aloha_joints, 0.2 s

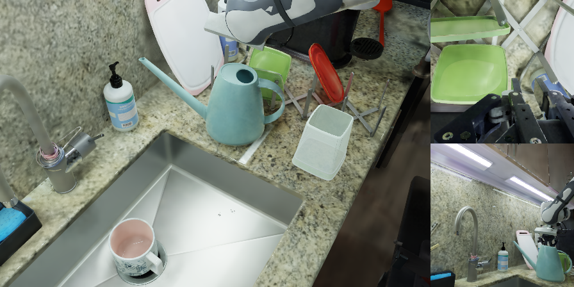R joints -15 40 -15 -86 -8 141 66, 681 -392 296, 15 -34 -93, 99 8 13, 22. Camera 359 401 871, 30 -59 -74, -89 -45 0
[-0.268, 0.699, -0.256, -1.504, -0.145, 2.466, 1.157, 0.25]

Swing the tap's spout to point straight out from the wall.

[-0.234, 0.623, -0.276, -1.563, -0.168, 2.427, 1.184, 0.25]
